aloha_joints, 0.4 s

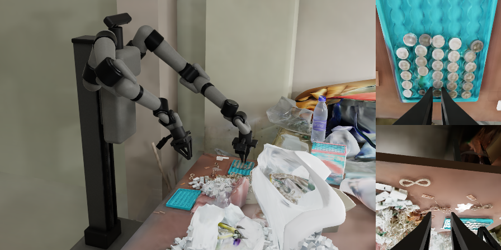R joints -68 52 -100 -118 -71 -5 -48, 351 -90 75, 42 5 -91, -11 99 0, 21. L joints -47 4 -54 -54 -30 36 -70, 550 62 22, 0 0 -100, -100 -4 0, 9. Camera 927 -1648 819, -33 88 -34, 94 35 0
[-0.826, 0.069, -0.940, -0.937, -0.515, 0.630, -1.221, 0.10, -1.195, 0.900, -1.745, -2.062, -1.238, -0.083, -0.844, 0.23]

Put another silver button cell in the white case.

[-0.826, 0.069, -0.939, -0.938, -0.514, 0.630, -1.222, 0.00, -1.195, 0.900, -1.745, -2.062, -1.238, -0.083, -0.844, 0.24]
